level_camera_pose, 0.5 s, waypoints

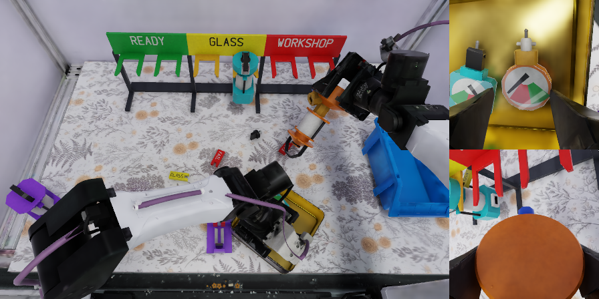R 257 502 447, -22 49 85, 84 54 -10, 87. L 103 671 167, 48 85 -22, -66 18 -73, 65. Camera 708, 0 87 50, 100 -1 0
R564625362478549585584554490087 L526668292548585478434518427065

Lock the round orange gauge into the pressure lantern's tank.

R564625362478548585584554490047 L527670293548585479434519427066
